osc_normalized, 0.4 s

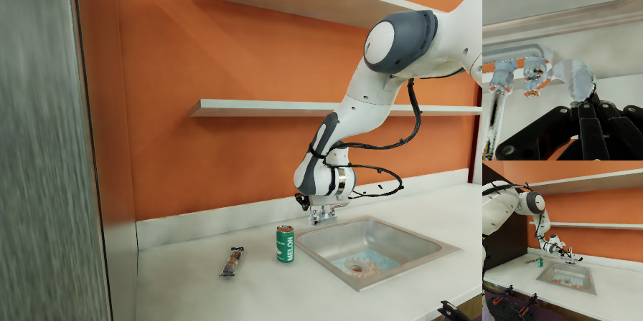R 721 -136 93, 59 -12 -80, 20 98 1, 0. Camera -45 457 415, 92 -38 -13, -38 -92 -3

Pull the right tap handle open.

[-0.153, -0.216, -0.001, -0.008, -0.033, -0.006, 1.00]
